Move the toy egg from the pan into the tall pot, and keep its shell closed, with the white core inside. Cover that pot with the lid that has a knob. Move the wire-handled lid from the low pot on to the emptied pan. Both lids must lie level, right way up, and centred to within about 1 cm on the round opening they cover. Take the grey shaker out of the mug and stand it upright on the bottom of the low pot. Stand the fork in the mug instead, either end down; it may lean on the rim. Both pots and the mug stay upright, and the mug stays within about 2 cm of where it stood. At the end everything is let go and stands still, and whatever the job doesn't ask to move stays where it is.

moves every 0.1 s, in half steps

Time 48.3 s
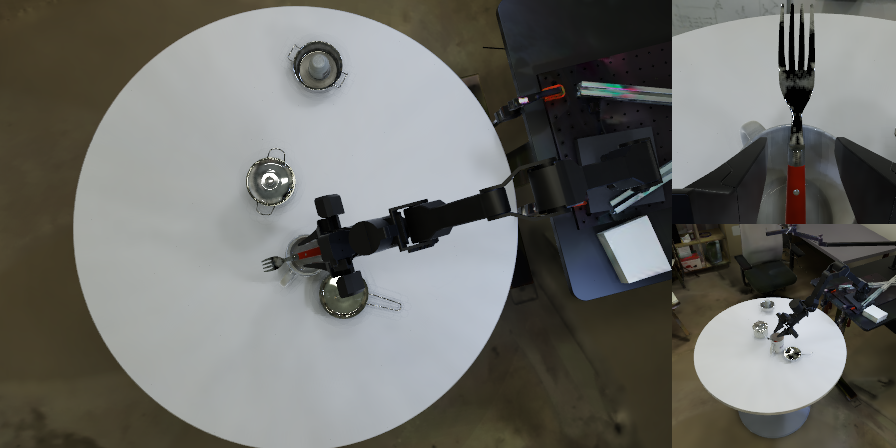C588 R488836249416549477474499596047

R562442515508500473540
R564446517508500467528
R550460512508500473515
R534472510506500482500
R513486503502500491500
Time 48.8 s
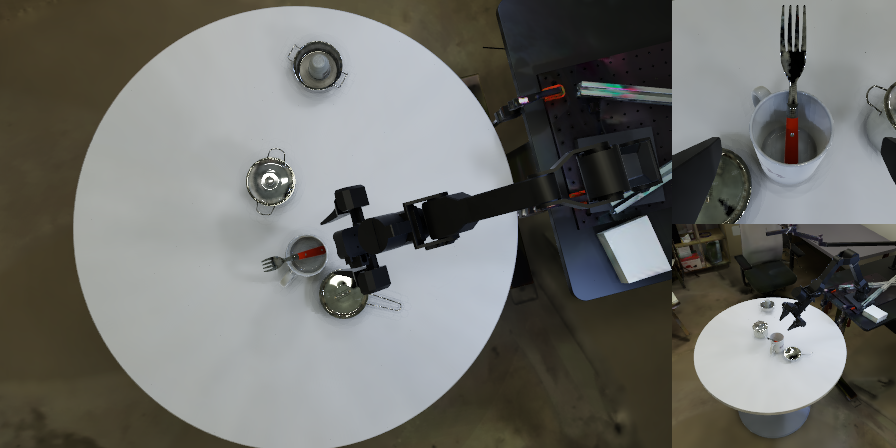C588 R499826252428567481473499596087

R504496501
hold
hold
hold
hold
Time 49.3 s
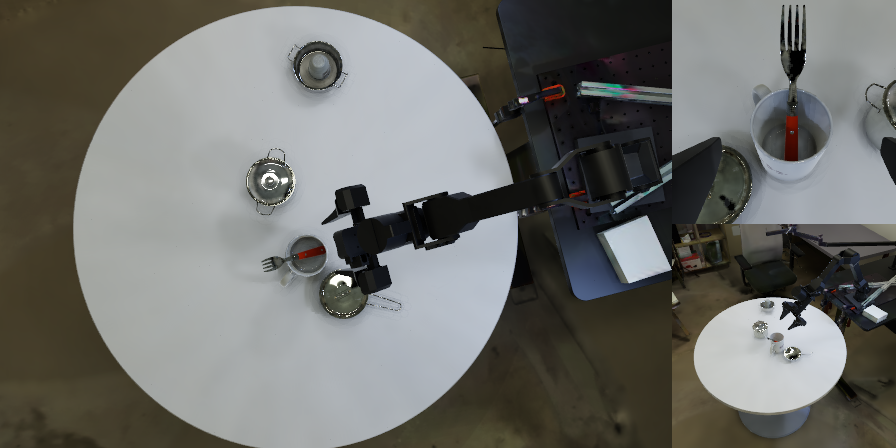C588 R500825252428567481473499596086

hold
hold
hold
hold
hold
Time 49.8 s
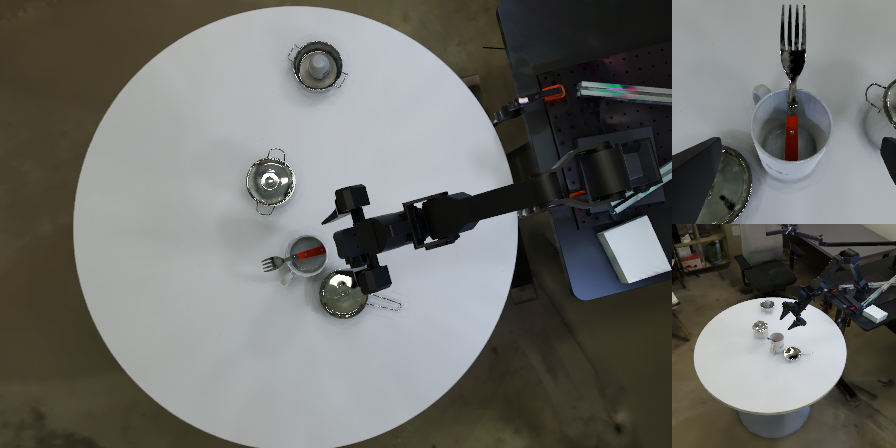C588 R500825252428567481473499596086

hold
hold
hold
hold
hold
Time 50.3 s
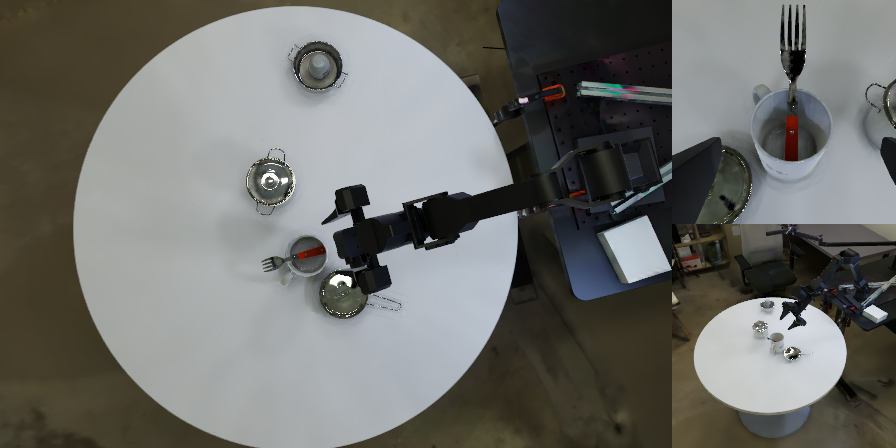C588 R500825252428567481473499596086

done
